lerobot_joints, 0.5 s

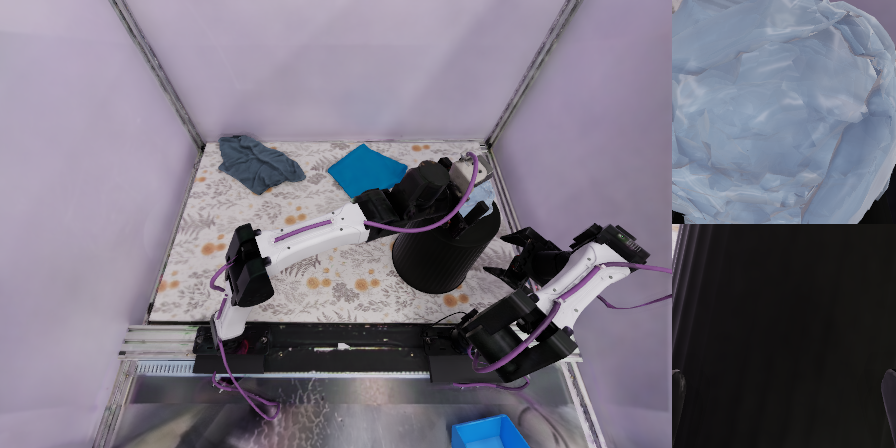R joints -57 65 60 -84 -26 68, 170 -371 199, 38 22 -90, -79 58 -19, 89. L joints -66 118 114 -12 0 0, 248 -260 309, 38 -88 -28, -92 -40 0, 89. Camera -121 12 859, 50 2 -87, 1 -100 -2
{"right_j1.pos": -56.8, "right_j2.pos": 64.7, "right_j3.pos": 59.5, "right_j4.pos": -83.6, "right_j5.pos": -25.9, "right_j6.pos": 68.0, "right_grip.pos": 100, "left_j1.pos": -66.3, "left_j2.pos": 118.3, "left_j3.pos": 113.6, "left_j4.pos": -12.2, "left_j5.pos": 0.4, "left_j6.pos": -0.3, "left_grip.pos": 100}

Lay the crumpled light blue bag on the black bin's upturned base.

{"right_j1.pos": -56.8, "right_j2.pos": 64.7, "right_j3.pos": 59.5, "right_j4.pos": -83.6, "right_j5.pos": -25.9, "right_j6.pos": 68.0, "right_grip.pos": 100, "left_j1.pos": -66.3, "left_j2.pos": 106.1, "left_j3.pos": 110.1, "left_j4.pos": -20.7, "left_j5.pos": 0.4, "left_j6.pos": -0.2, "left_grip.pos": 100}
